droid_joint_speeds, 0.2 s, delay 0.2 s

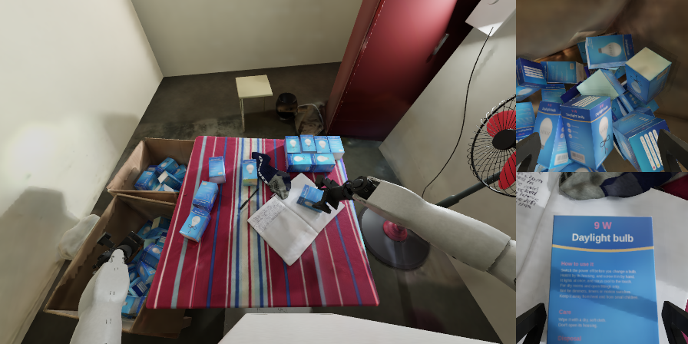R joints -31 -54 65 90 -30 -25 29, 531 -194 61, 24 51 -82, 90 -43 0, 88. L joints -20 21 22 -80 62 31 -25, 355 618 -66, 42 30 -86, 79 -59 17, 89. Torso joints -161. Base. Head 0 57. Camera 160 62 830, 55 0 -84, 0 -100 0

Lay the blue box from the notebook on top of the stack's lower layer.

[0.00, 0.06, 0.02, -0.06, 0.02, 0.02, 0.00, 0.01, 0.00, 0.00, 0.00, 0.00, 0.00, 0.00, 0.00, 0.00, 0.000, 0.000, 0.000, 0.00, 0.00, 0.00]
